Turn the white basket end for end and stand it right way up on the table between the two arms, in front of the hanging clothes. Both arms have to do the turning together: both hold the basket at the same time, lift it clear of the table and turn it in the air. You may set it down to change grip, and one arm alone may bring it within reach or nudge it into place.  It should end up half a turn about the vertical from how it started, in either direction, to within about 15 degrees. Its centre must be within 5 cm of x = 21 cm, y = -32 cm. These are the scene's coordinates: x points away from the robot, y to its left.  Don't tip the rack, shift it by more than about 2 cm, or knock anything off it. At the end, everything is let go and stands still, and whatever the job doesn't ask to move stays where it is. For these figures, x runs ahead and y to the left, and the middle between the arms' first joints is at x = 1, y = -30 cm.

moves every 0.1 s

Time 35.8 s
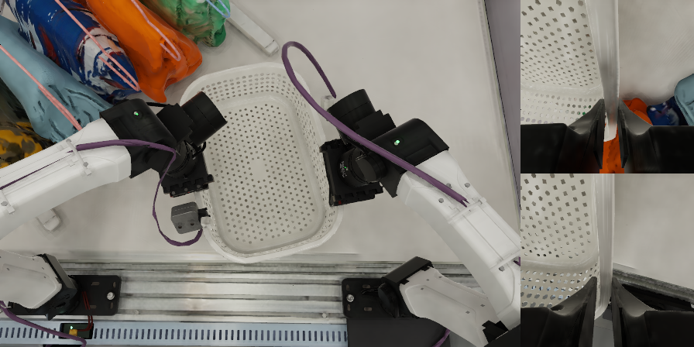C572 R534687300482597516597515520016 L473688320512598513403514479012

L501500502
L501500502
L501500502
L502500501
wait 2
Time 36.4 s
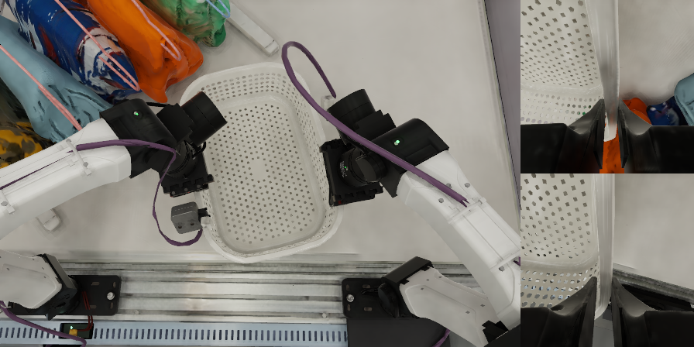C572 R534687300482597516597515520016 L473688320512598513403514479012

hold
hold
hold
hold
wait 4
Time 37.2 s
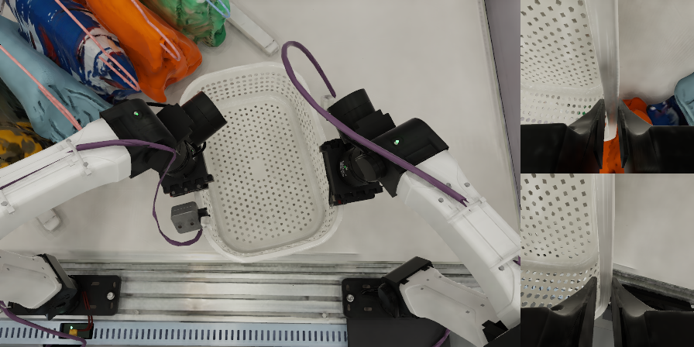C572 R534687300482597516597515520016 L473688321512598513403514479012

hold
hold
R501500501500497500490 L501500497500497499490
R502500504500494500490 L500500493500494499490
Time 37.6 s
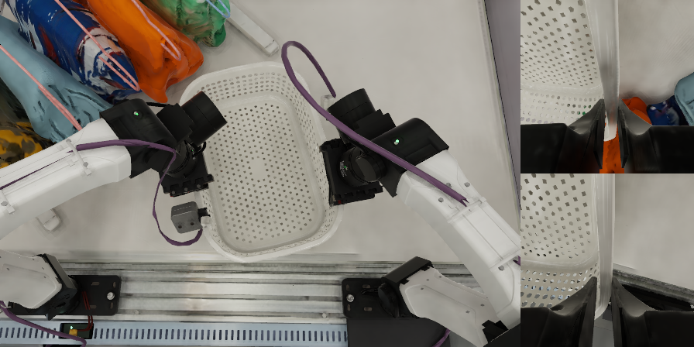C572 R534687300482597516597515521016 L473688321512598514403514479012

R504500509500488500490 L498500486500488500490
R506500513499482500490 L497500479500483500490
R505500517499477500490 L496501471499477499490
R504500519499474501490 L495501465498474499490
